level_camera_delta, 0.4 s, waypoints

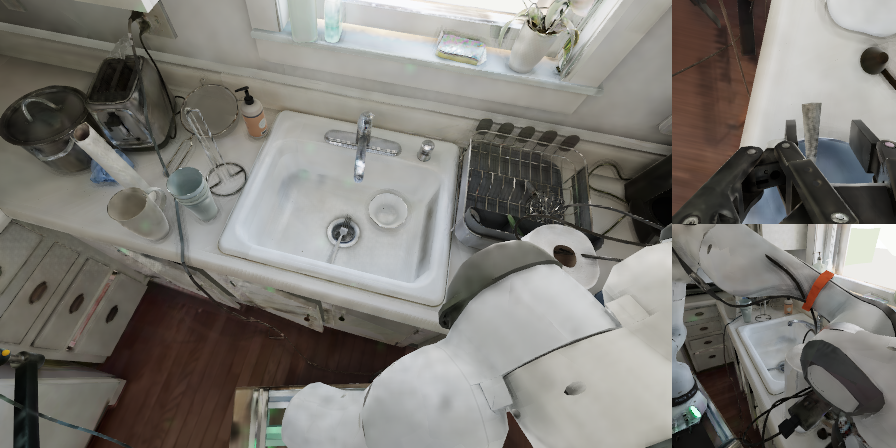R 577 664 108, -25 97 2, 2 -1 100, 40. Camera 809, 1 89 45, 100 -1 0

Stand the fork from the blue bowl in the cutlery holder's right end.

R499558499498492498501
